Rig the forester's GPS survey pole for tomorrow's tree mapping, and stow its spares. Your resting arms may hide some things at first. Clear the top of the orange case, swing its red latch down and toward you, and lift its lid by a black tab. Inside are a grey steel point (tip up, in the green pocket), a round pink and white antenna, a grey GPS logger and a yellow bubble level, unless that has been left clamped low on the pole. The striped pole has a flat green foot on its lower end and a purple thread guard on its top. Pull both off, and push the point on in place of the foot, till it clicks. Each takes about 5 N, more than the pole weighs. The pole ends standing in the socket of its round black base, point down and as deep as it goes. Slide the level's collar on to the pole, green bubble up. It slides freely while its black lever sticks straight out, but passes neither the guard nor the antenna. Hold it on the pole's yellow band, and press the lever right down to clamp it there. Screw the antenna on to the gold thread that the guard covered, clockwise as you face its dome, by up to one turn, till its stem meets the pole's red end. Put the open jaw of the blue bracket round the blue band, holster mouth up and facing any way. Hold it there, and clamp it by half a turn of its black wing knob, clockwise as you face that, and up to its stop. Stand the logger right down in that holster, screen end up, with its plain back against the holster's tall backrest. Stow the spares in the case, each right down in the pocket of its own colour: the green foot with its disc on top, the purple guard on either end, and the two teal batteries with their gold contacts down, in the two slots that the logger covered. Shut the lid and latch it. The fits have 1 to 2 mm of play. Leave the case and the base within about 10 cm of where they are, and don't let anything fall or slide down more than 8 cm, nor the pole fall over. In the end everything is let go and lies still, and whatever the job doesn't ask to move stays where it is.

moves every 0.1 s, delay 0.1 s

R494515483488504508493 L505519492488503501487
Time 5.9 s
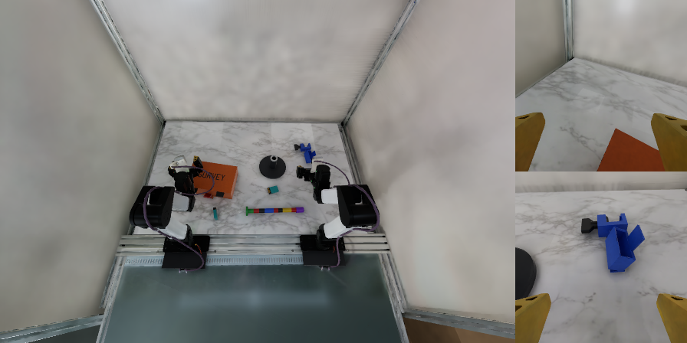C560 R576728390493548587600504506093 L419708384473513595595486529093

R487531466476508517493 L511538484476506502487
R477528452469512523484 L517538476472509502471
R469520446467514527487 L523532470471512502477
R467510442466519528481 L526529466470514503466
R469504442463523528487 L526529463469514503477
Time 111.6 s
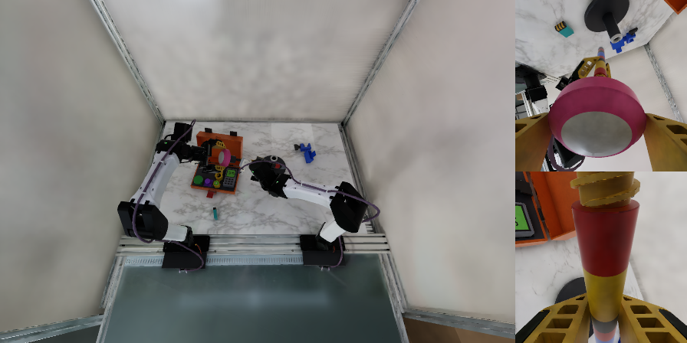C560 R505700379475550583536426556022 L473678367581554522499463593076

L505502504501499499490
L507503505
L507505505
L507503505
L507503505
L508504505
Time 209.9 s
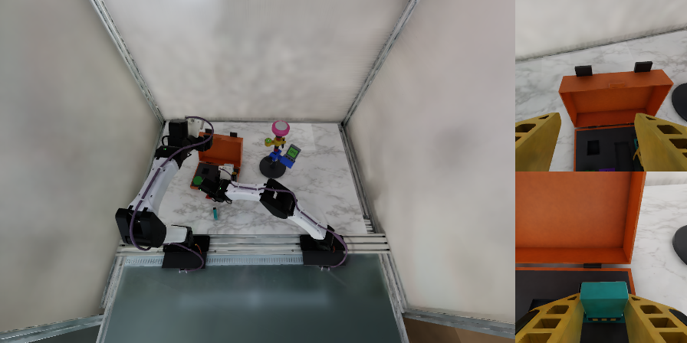C560 R473729380512545588599500486034 L446675394519558579597500476064

R500497501
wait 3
R502498501
R503497502500501501490
R503497502
R503497502
R503497502
R502497501
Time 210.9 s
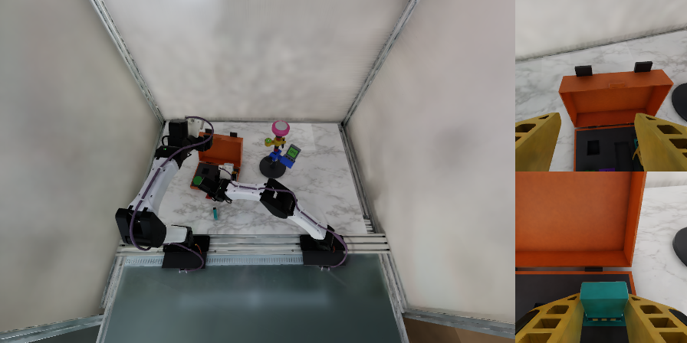C560 R473728380512544589599501486034 L446675394519558579597500476064

R502497501
R501497500
R501497500
R501497499
R501497500
R501498499
R501498500
R501498499
R501498499
R501498499
R501498500
R500497500
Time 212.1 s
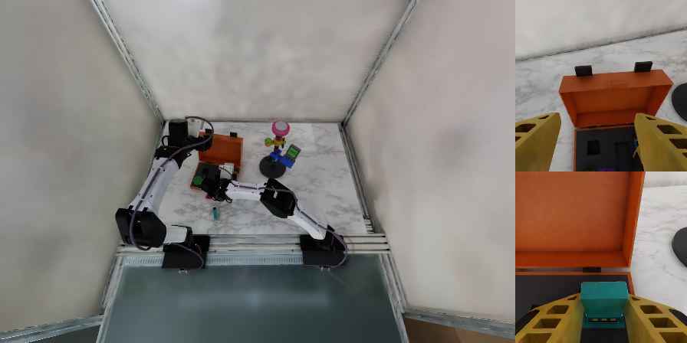C560 R474728381513545589599500485033 L446675394519558579597500476064

R499496500
R499496500
R499497500
hold
hold
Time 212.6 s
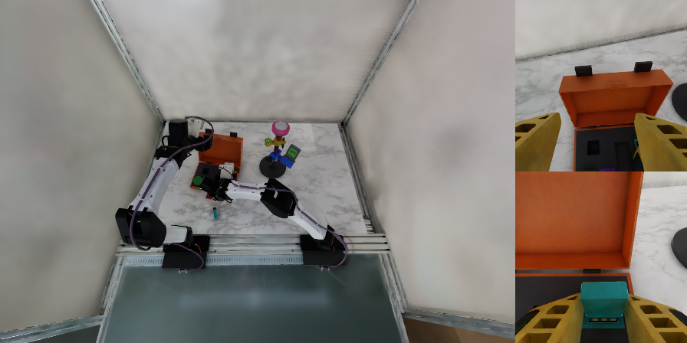C560 R474728381513544589599501485033 L446675394519558579597500476064

hold
R499502500
R498504501
R498506501500500499490
R498508501
R498510501499500498490
R498512501
R498512501
R498512501
R498512501
R498512501
R498512501
R498512501
R499513501
R501516500499500496490
R502516499499500496490
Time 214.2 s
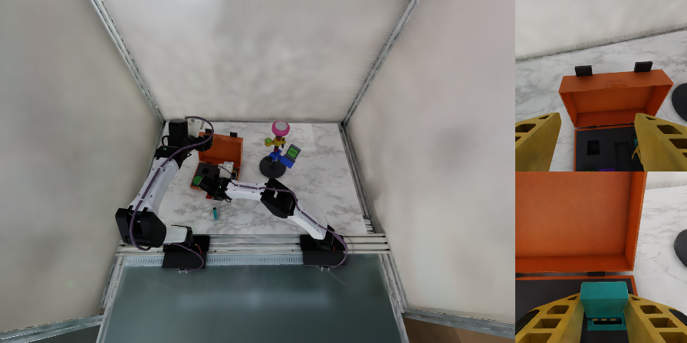C560 R473727381512544589599502485033 L446675394519558579597500476064

R502510499
R501502500
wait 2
R499501500502500500490
R498501501504500501490
R498502500505500501490
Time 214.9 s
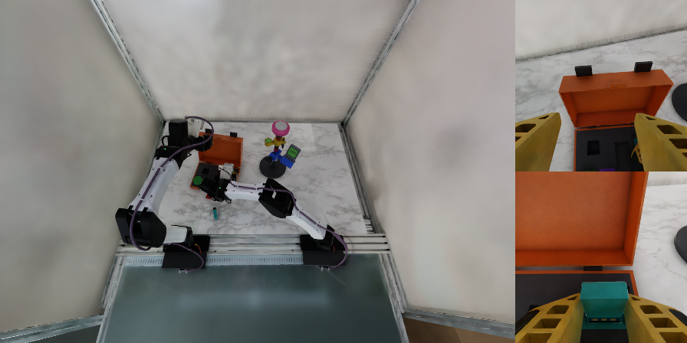C560 R473730381514544589599500485033 L446675394519558579597500476064

R498503500506500501490
R499506499506500500490
R500507498506500500490
R500508498506499500490
R500509499506499500490
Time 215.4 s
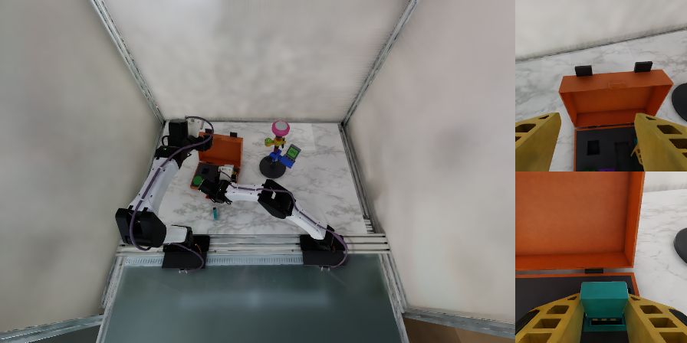C560 R473730381514539591599502484033 L446675394519558579597500476064

R500510499505499500490
R500511499503499500490
R500513499
R501515498501498499490
R501515498
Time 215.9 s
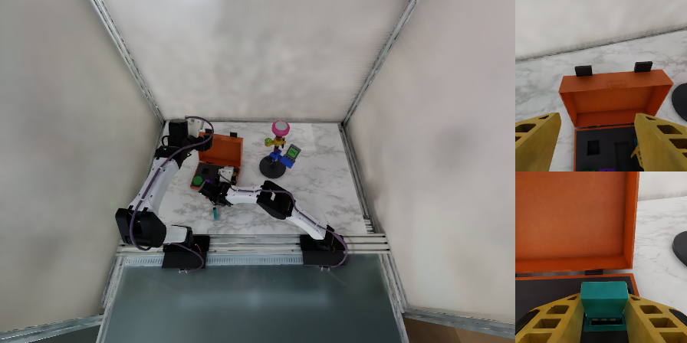C560 R473729381514532594599504484033 L446675394519558579597500476064

R501515499
R501515499497498498490
R501515499497498498490
R501515499497498498490
R501515499497498499490
R501515499497498499490
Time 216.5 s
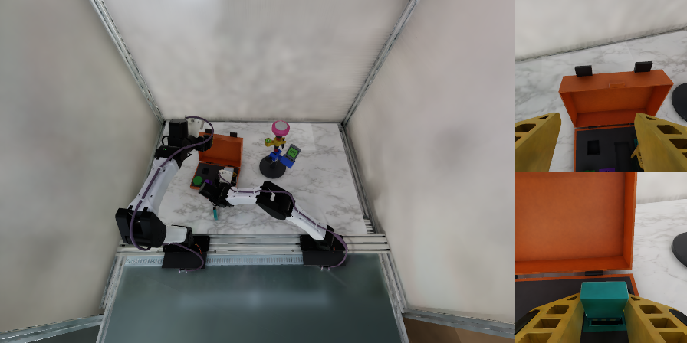C560 R473729380514529594599504484033 L446675394519558579597500476064

R501515500496498499490
R501515500496498498490
R501515500495498498490
R501515500495498498490
R501515500495498498490
R501514500496498498490
R501514500496498498490
R501514500496498498490
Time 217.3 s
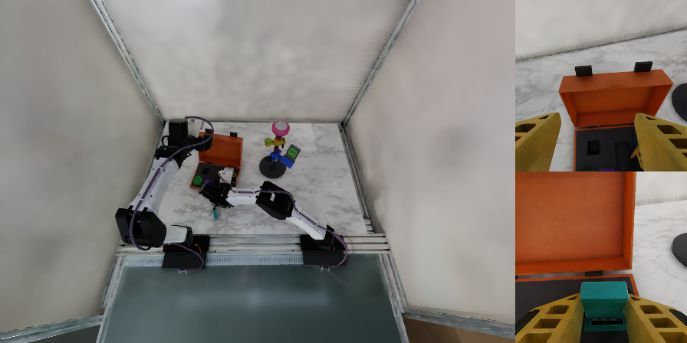C560 R473729380514528595599505484034 L446675394519558579597500476064

R501514500496498498490
R501514500495498498490
R501514500495498498490
R501514500495498498490
R501514500495498498490
R502510500496498499490
R502506500496498500490
R502502499496498500490
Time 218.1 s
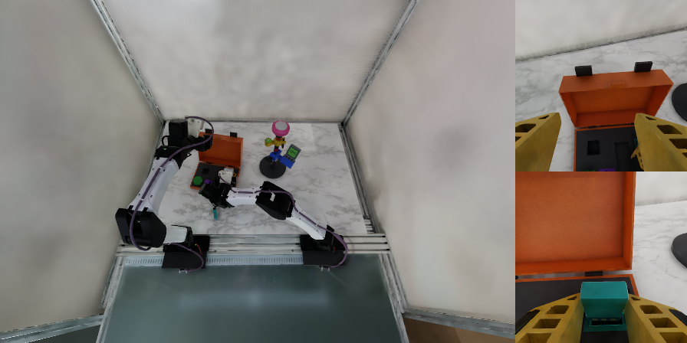C560 R473729380514528595599505484034 L446675394519558579597500476064

R502499499496498501490
R502499500496498500490
R502499500496498500490
R501499500496498500490
R502499500496498500490
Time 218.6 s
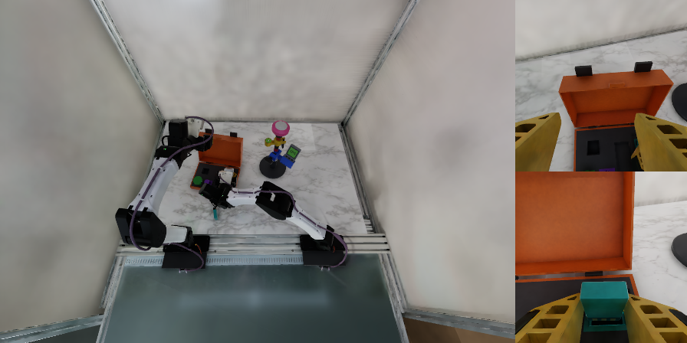C560 R473729380514527595599506484034 L446675394519558579597500476064

R502499500496498500490
R502499500496498500490
R502499500495499500490
R502499500495499500490
R501499500496498500490
R501499500496498500490
R501499500496498500490
R501499500496499501490
R501499500496499500490
R503500499492498499490
R504501498488498498490
R504499499487498498490
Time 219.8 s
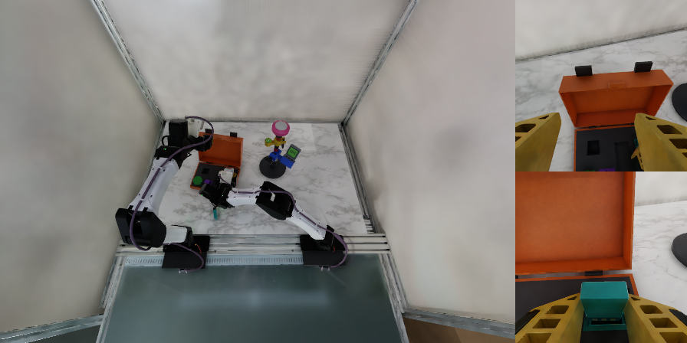C560 R473730380514528595599504484034 L446675394519558579597500476064

R502495500487498500490
R500481501493501502490
R499475502496501503490
R499475501498501502490
R498475501
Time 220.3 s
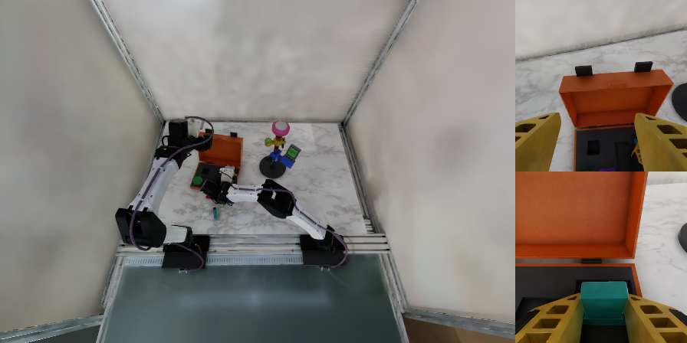C560 R474734381512542590599501487034 L446675394519558579597500476064

R498475501
R498475500502501502490
R498475500502501502490
R498475500502501502490
R498476500503501502490
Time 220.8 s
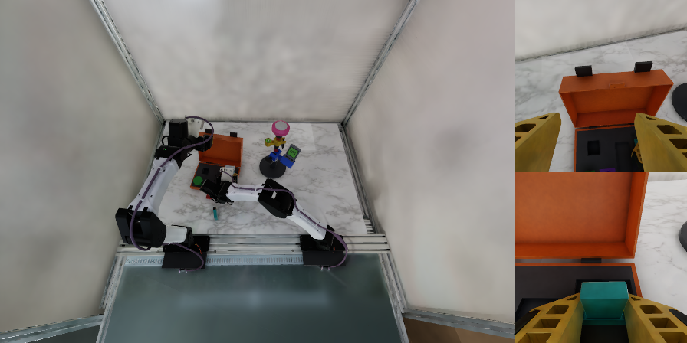C560 R474734381512545589599501486034 L446675394519558579597500476064

R498476500504501502490
R498477500505501502490
R498477501505501502490
R499478502505501503490
R499479502505502503490
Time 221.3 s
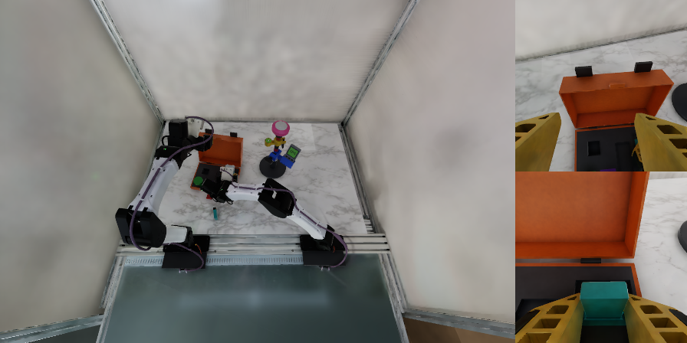C560 R474733381512546588599500486034 L446675394519558579597500476064

R499484502504501502490
R498498501
R499509499
R499512499
R499512498
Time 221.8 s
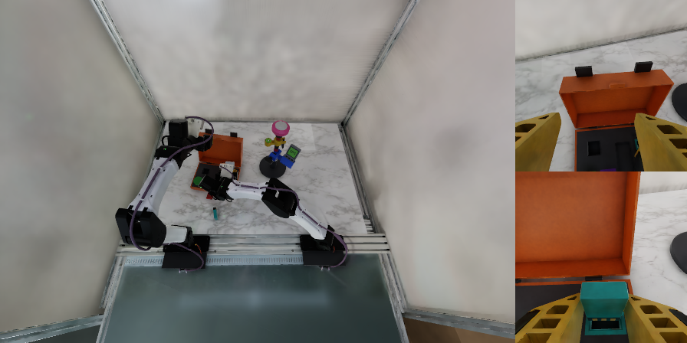C560 R474725382512542590599503485034 L446675394519558579597500476064

R499512498
R499512498
R500511499
R500511499
R500511500
R500511500
R500509500
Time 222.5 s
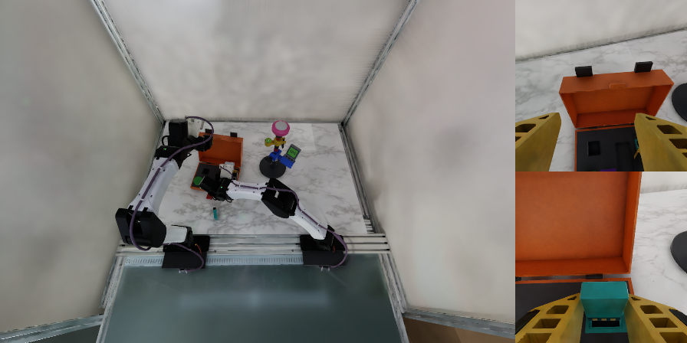C560 R474726381512542590599503485034 L446675394519558579597500476064

R500505500
hold
hold
hold
R500502499
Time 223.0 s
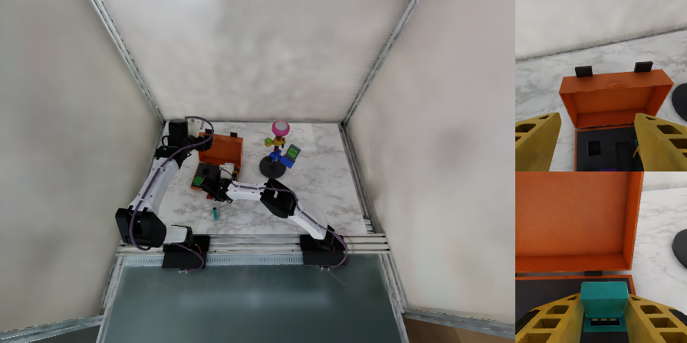C560 R474728381513542590599502485034 L446675394519558579597500476064

R499504498
R499506498
R498508499499500499490
R498510499
R498511499
R498505499
R498503501
R498500501
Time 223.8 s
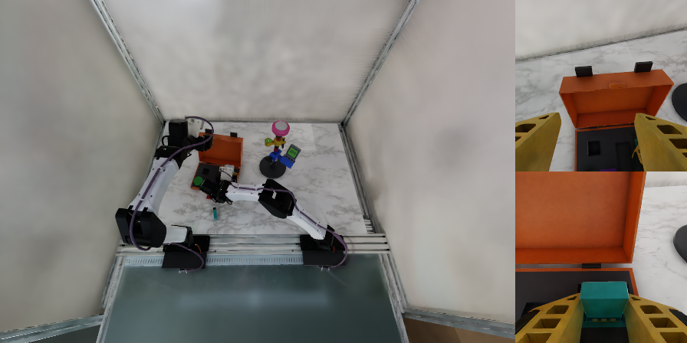C560 R474731381513543589599499485034 L446675394519558579597500476064

R498499501
R498499501
R498499501
R498499501
R498499501
R498499501
R498498501
R498498501
R498498501
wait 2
R498499501502500501490
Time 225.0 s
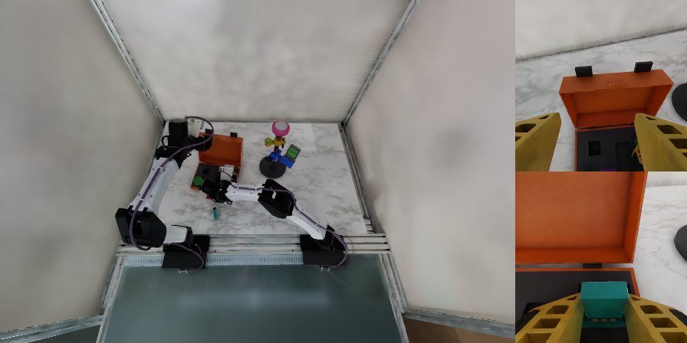C560 R474731381513543589599499485034 L446675394519558579597500476064

R497498501504500502490
R497499501505500502490
R498500501506500502490
R498501500507500502490
R498502500508500502490
R498503500507500502490
R498504500507499502490
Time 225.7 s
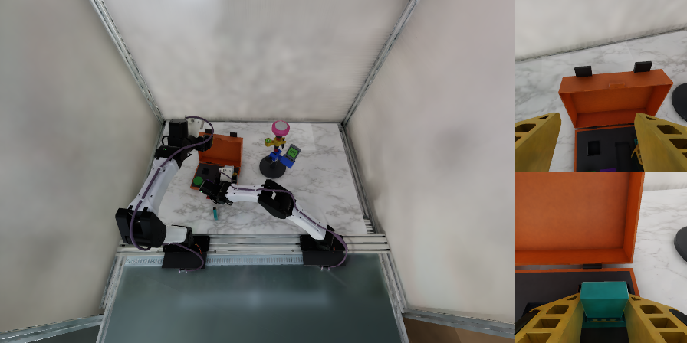C560 R474731381513539591599500485034 L446675394519558579597500476064

R499505500507499502490
R499505499506499502490
R500505498505499501490
R501506498504500500490
R501505498503500500490
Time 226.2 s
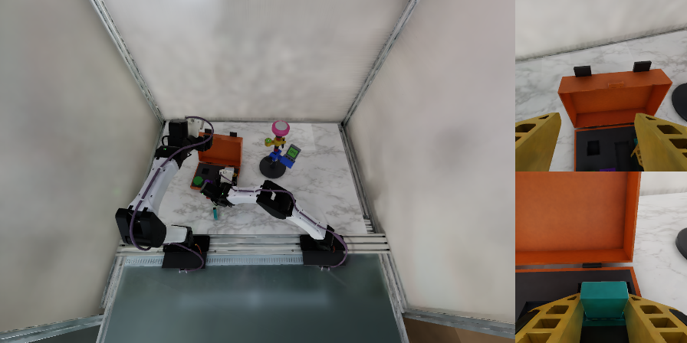C560 R473732381513534593599502486034 L446675394519558579597500476064

R501505498
R501505498
R501505499
R501505498
R501505499
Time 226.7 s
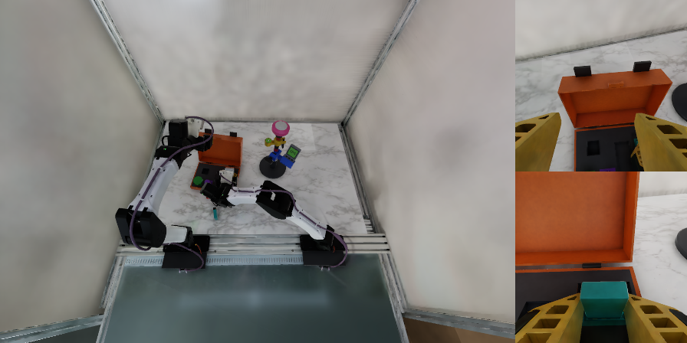C560 R474732380513533594599503486034 L446675394519558579597500476064

R501504499
R500503499
hold
hold
hold
